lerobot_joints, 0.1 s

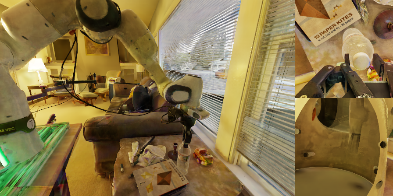R joints 7 54 -9 -90 12 142 19, 683 -3 188, -1 1 -100, 43 90 0, 44. Camera 346 -469 579, 26 93 -27, 96 -26 2
{"j1.pos": 7.5, "j2.pos": 53.7, "j3.pos": -9.1, "j4.pos": -89.7, "j5.pos": 11.6, "j6.pos": 142.2, "j7.pos": 19.4, "grip.pos": 50}

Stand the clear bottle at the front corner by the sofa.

{"j1.pos": 7.5, "j2.pos": 53.5, "j3.pos": -9.1, "j4.pos": -89.9, "j5.pos": 11.6, "j6.pos": 142.1, "j7.pos": 19.4, "grip.pos": 5}
